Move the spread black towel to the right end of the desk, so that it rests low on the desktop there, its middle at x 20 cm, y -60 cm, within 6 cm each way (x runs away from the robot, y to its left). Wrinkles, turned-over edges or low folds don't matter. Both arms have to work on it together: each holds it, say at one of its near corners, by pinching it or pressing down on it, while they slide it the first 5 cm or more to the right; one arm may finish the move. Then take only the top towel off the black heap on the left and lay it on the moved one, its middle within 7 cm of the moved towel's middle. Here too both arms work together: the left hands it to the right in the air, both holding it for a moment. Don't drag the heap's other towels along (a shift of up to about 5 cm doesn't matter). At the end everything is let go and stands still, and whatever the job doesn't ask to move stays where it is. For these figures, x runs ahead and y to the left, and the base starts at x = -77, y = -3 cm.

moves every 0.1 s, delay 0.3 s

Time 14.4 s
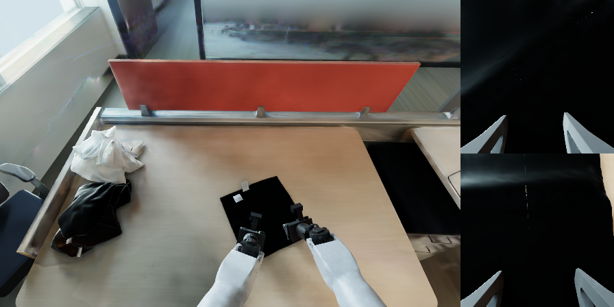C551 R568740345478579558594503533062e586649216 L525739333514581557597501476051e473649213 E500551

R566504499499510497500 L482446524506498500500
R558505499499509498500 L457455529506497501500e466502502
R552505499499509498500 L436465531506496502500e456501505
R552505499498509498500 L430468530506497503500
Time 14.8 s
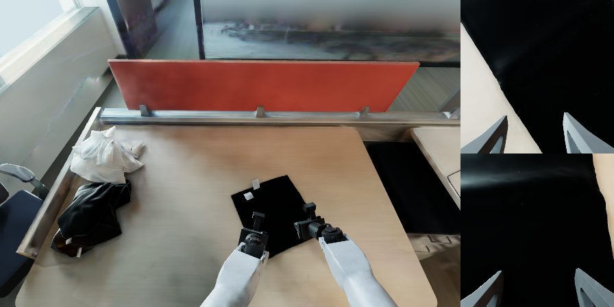C551 R583740346482578560597503526062e589648216 L524730330510584554597504476051e470650210 E500551

R556505499498510498500 L437465530506497502500
R557505499498510498500 L445464528506498501500
R556505498499510498500 L447466525505498501500
R555505498499510498500 L446467525505498501500
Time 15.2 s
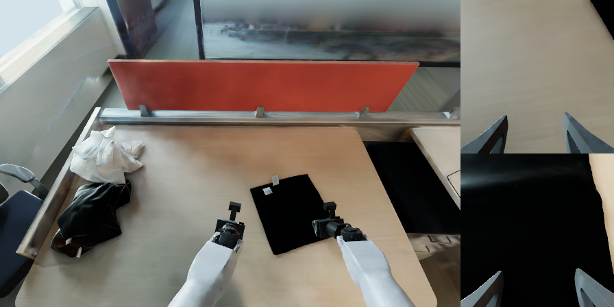C551 R605740347490578561599503513062e595647219 L493720338501583555598510482051e454650210 E500551

R554505498498510498500 L445466526505498501500e458492510
R554505498498509498500 L441466527506498502500e455490512
R554505498498509498500 L438465528506498503500
R554505497498510498500 L440462531506498503500
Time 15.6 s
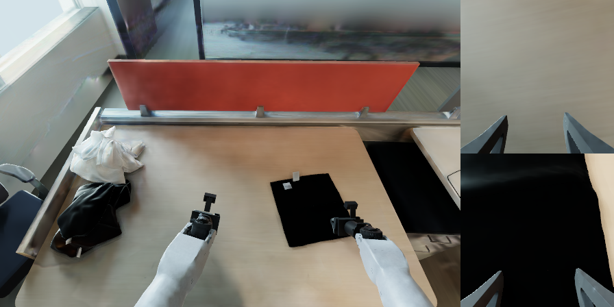C551 R623740349496578562600503502062e599645223 L475715341499584554598512485051e443648210 E500551

R552506497498510498500 L444462530506498502500
R550506498498509498500 L446463529506499502500e459483515
R538505497498507499500 L445466527506499502500e456480515
R527505496498506499500 L439466528506499503500
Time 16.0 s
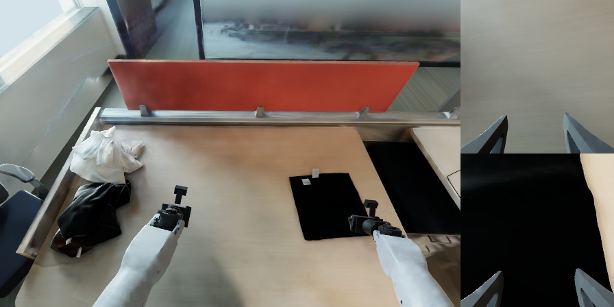C551 R644740350504578562599503490062e604643230 L447708345492584554598517488051e426644212 E500551

R513505496499503499500 L437469526506498503500
R501504498 L440472524506498502500
R497504499 L443479520506499502500e464477510
R497504498 L442483518505499503500e464475510
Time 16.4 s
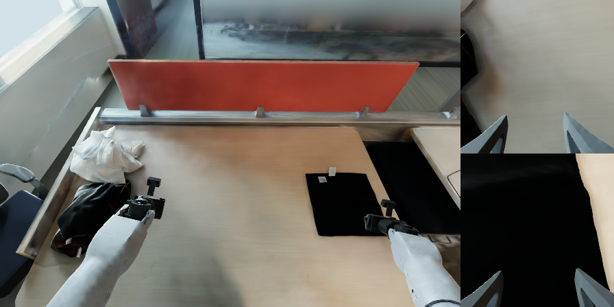C551 R660740350511579561598502481062e608640236 L418700350486583554597522492051e409636215 E500551

R497504498 L438485516505499503500
R497504499 L436484517506499503500
R497504499 L441485516506499503500
R497503499 L444487516505499503500
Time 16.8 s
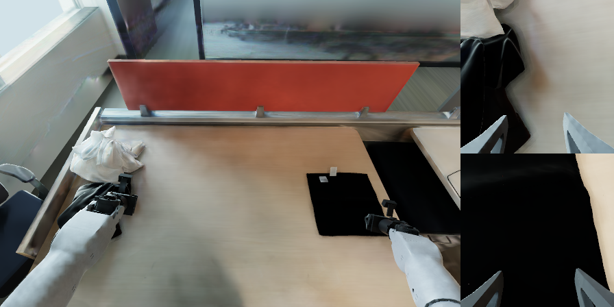C551 R660740350511579561598502481062e608639236 L393700351481583553597525495051e397628217 E500551

R497503499 L461487516505500502500
R497504498 L475486517506501501500
R497504498 L496486518506502500500e494493508
R497503499 L506487518505502500500e497496507
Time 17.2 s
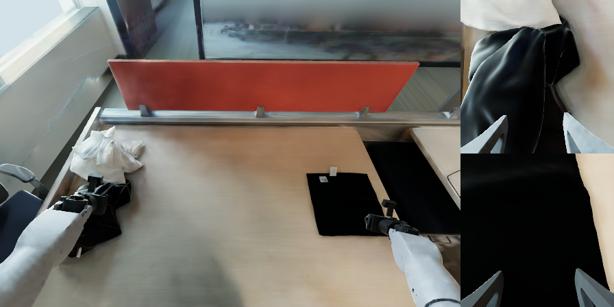C551 R660740350511579561598501481062e608639237 L367700350475582552596529499051e389622219 E500551

R497503499 L511487517505502499500
R497503498 L511486518506502499500
R497503499 L512486517506502499500
R497503499 L512487517505503499500
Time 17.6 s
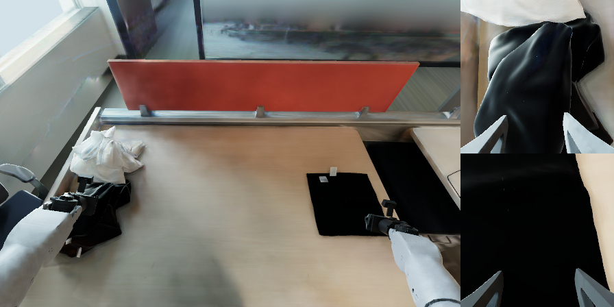C551 R660740350511579561598501481062e608639236 L363700350474582552595531499051e387619220 E500551

R497504499 L508490513504502499500
R497504498 L504493508
R497503499 L503498502
R497503499 L502500501
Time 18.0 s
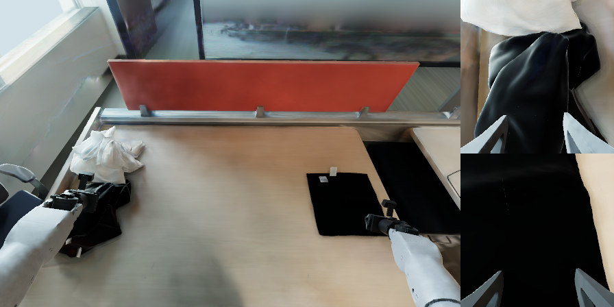C551 R660740350511579561598501481062e608639236 L364697353475580555595530499051e387619220 E500551

R497503499
R497503498
R497503498
R497503498 L501507503500499501500
R497503499 L502513506500499502500
R497503499 L504526514500498505500
R497503499 L505534521500497507500
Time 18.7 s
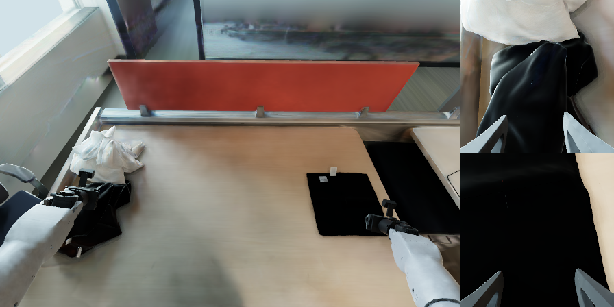C551 R660740350511579561598501481062e608639237 L365696355476579557595530499051e388619222 E500551

R497504498 L506536522500496506500
R497503499 L507532521501497505500
R497503499 L504523511501498503500
R497503499 L500516503
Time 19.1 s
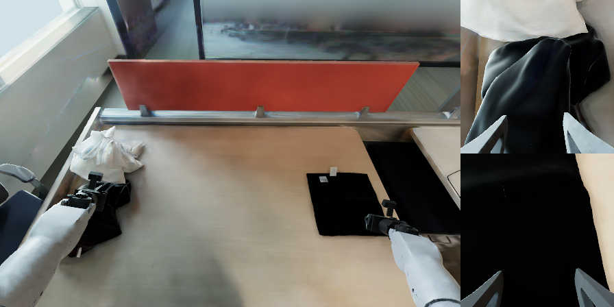C551 R660740350511579561598501481062e608639237 L365708359468577555593537501051e394624229 E500551

R497503499 L501510499
R497504498 L496509496
R497503498 L498505497
R497503499 L497503497
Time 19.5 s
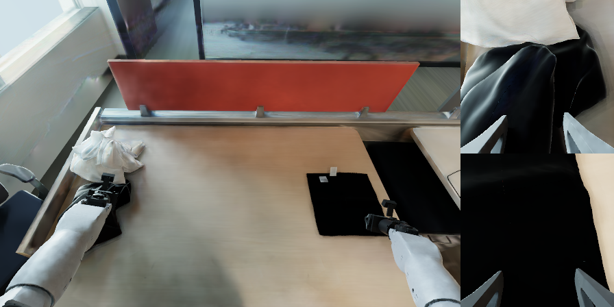C551 R660740350511579561598501481062e608639237 L368716364465575556592540504051e403628237 E500551

R497504499 L497503496
R497503498 L497503496
R497503499 L497503496
R497503499 L497503496
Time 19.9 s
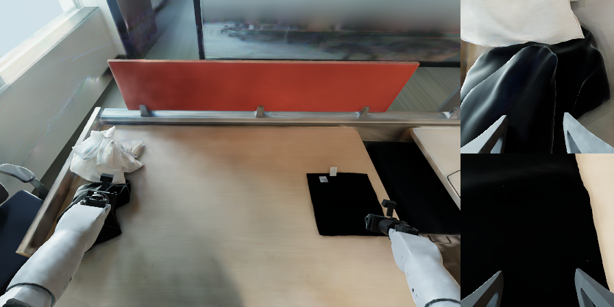C551 R660740350511579561598501481062e608639237 L367717364464574556591541504051e403628237 E500551

R497503498 L498503497
R497503498 L499502497
R497503498 L499502498
R497503499 L499502498
R497504499 L500502498
R497503499
R497503499
R497503498
R497503498 L500501499500500500460
R497503498 L500501499500500500460
R497503498 L503502499499501499462
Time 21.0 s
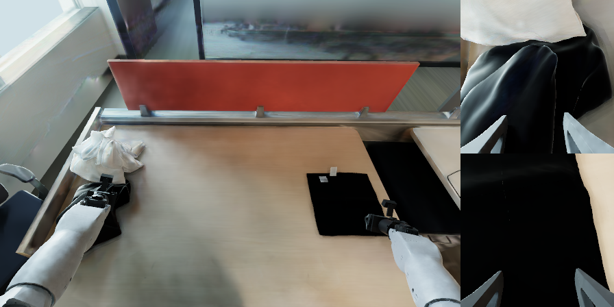C551 R660740350511579561598501481062e608639237 L367717364464575556591541504051e403628237 E500551

R497503499 L504503498499500499482
R497503499 L503502499500500499490
R497503499 L503502499500500499490
R497504498 L503502499500500499490
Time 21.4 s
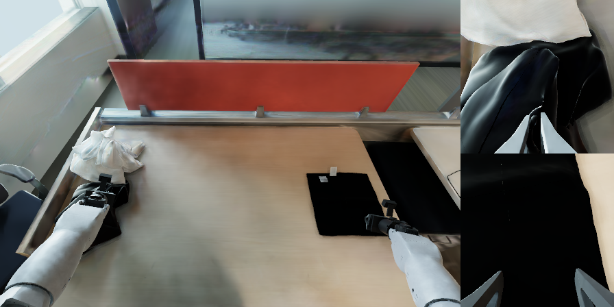C551 R660740350511579561598501481062e608639237 L365716364463574556591542504010e402628237 E500551

R497504498 L503502499
R497503499 L502502499
R496503498 L502501499
R497503499 L502501499
R497503498 L502501500
R497503498
R496504499
R496504498
R497503498
R497503499
R496504498
R496504498
R497503499
R498500502 L500494500
R499496504 L500488500501501500490
R500486510 L499474500502502501490
R502476516 L494460502504501502490
R498458518505496500500 L493438506507502503490
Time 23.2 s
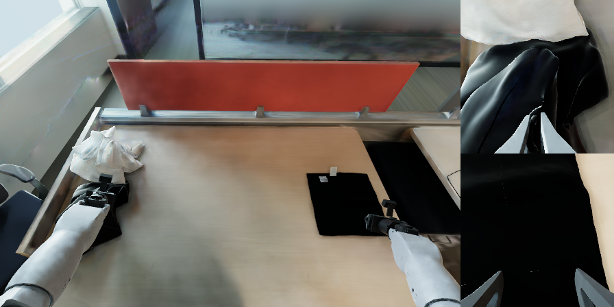C551 R660740350511579560598501480062e608639236 L368716363465575556592540504010e401628235 E500551

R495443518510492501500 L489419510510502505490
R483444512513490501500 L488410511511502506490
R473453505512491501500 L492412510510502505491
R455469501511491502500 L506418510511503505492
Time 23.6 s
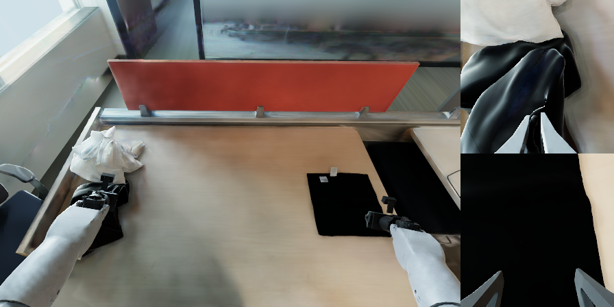C551 R657730352507579560599502486062e609640230 L373703360470575559593537501010e396625227 E500551

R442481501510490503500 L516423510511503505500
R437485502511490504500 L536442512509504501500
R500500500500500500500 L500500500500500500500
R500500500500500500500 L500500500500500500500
